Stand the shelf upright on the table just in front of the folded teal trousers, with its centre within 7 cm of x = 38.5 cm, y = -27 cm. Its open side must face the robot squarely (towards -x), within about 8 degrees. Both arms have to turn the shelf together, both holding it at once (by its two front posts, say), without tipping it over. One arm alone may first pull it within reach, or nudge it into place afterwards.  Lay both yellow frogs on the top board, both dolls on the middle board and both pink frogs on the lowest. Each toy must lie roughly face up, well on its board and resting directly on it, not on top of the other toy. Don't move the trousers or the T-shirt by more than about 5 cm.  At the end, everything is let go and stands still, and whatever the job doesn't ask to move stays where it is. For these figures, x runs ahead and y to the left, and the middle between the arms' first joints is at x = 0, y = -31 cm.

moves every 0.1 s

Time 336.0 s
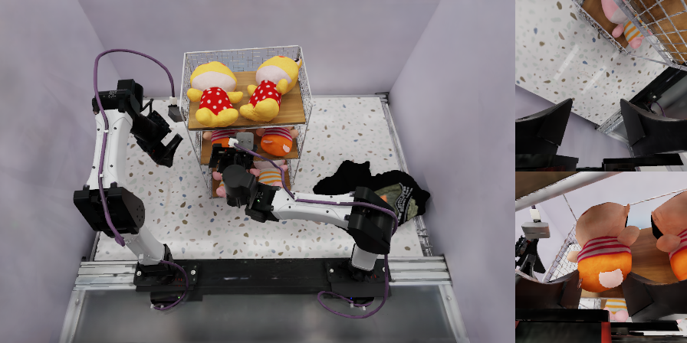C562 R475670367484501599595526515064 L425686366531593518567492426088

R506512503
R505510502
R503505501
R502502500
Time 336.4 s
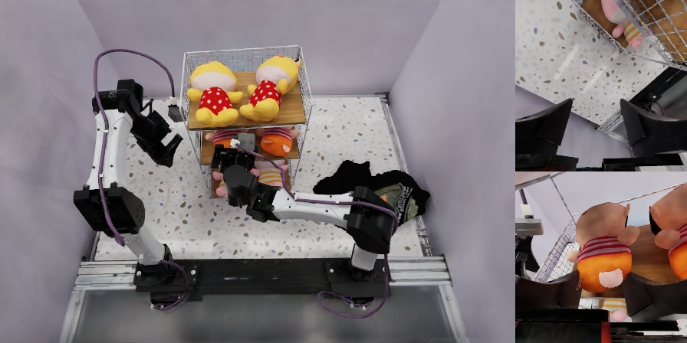C562 R477673368485503599596525514064 L425686366531593518567492426088

hold
hold
hold
hold
hold
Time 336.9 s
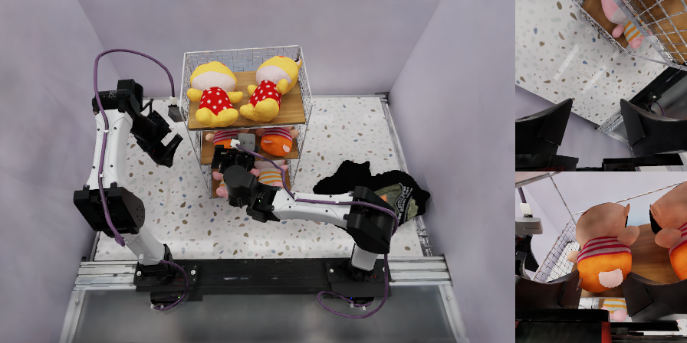C562 R477673368485503599596526514064 L425686366531593518567492426088

R501499500500500499526
R501499500500500499526
R501499500500500499524
hold
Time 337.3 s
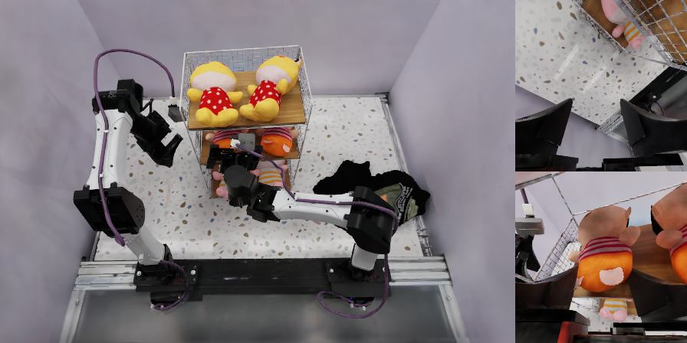C562 R476673368484502599595526515088 L425686366531593518567492426088

hold
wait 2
R503498491
R505495483
R508491472
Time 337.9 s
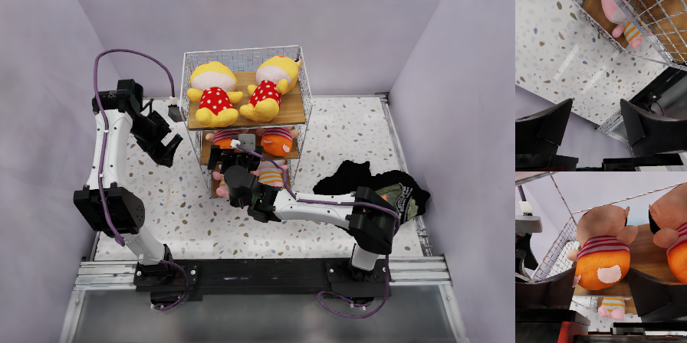C562 R478673367484504599596524515088 L425686366531593518567492426088

R508486467501501501500
R506484469502501502500
R507485474502502503500
R508489480502503502500
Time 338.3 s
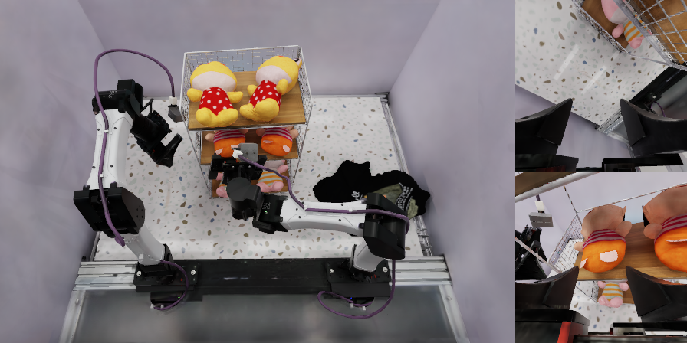C562 R479670358483503598596523516088 L425686366531593518567492426088

R507490482501503502500
R505490484501502502500
R504490486501502502500
R504490487
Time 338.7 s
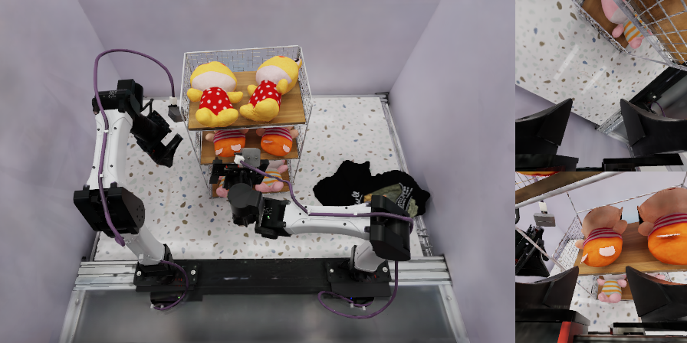C562 R480669354484503599596524515088 L425686366531593518567492426088

R504492487
R504493487
R504493487
R503494490
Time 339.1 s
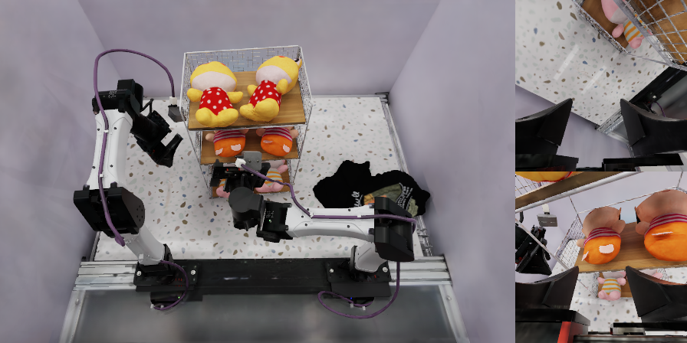C562 R481668352485502599596524514088 L425686366531593518567492426088

R502495493
R501497495
R501497496
R501497496
R501497496
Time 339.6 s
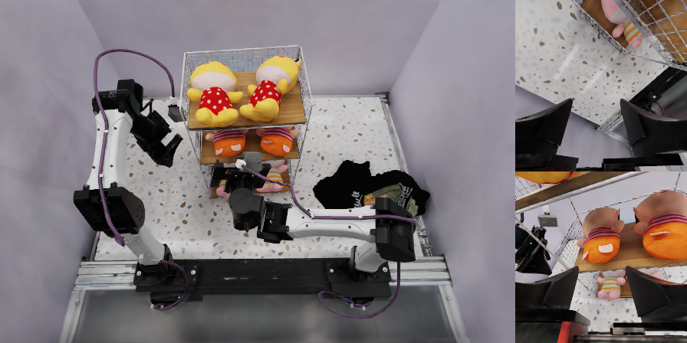C562 R482667351485502599596524514088 L425686366531593518567492426088

R500497496
R500497497
R500497498
R500497500
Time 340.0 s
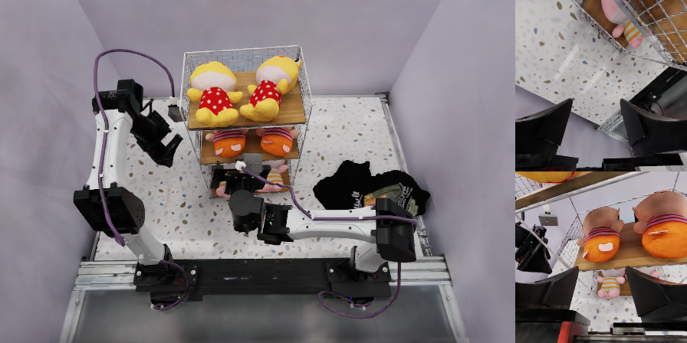C562 R482667350485502599596523514088 L425686366531593518567492426088

R500497500
hold
hold
hold
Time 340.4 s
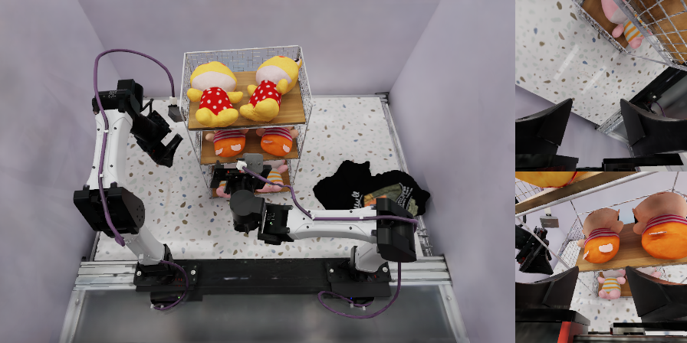C562 R482666350486502599596524514088 L425686366531593518567492426088

hold
hold
hold
hold
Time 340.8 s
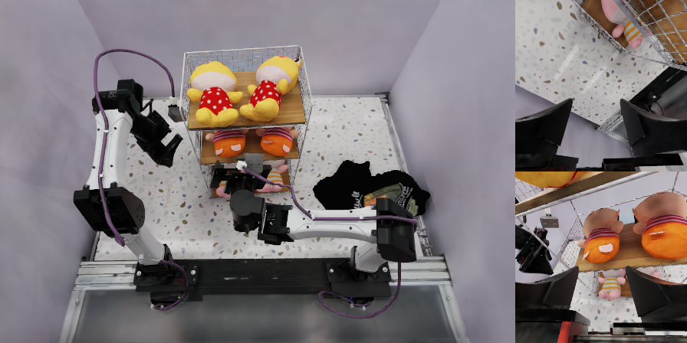C562 R482666350486502599596525514088 L425686366531593518567492426088

hold
hold
hold
hold
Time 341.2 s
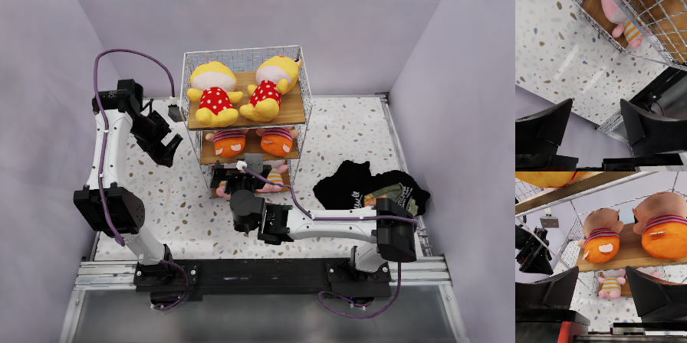C562 R482666350486502599596525514088 L425686366531593518567492426088

hold
hold
hold
hold
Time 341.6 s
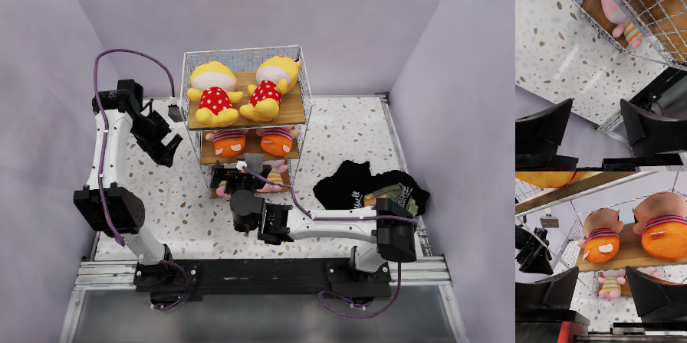C562 R482666350486502599596525514088 L425686366531593518567492426088

done
